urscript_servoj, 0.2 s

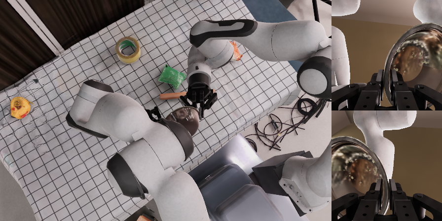R joints -12 48 30 -103 56 58 15, 358 61 286, -76 47 45, -40 -88 24, 9. L joints -5 46 18 -97 -39 24 -75, 362 190 290, -76 -47 45, 41 -88 -24, 8. Camera 227 242 1184, 20 -10 -97, -44 -90 0
servoj([-0.2179, 0.8437, 0.5293, -1.7993, 0.9839, 1.0081, 0.2582]) # right
rq_move(229) # right
servoj([-0.0858, 0.7983, 0.3163, -1.6953, -0.6861, 0.4206, -1.3026]) # left
rq_move(230) # left

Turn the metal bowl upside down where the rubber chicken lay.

servoj([-0.2232, 0.8467, 0.5276, -1.7993, 0.9892, 1.0159, 0.2613]) # right
rq_move(254) # right
servoj([-0.0857, 0.7982, 0.3134, -1.6983, -0.6816, 0.4292, -1.2940]) # left
rq_move(254) # left
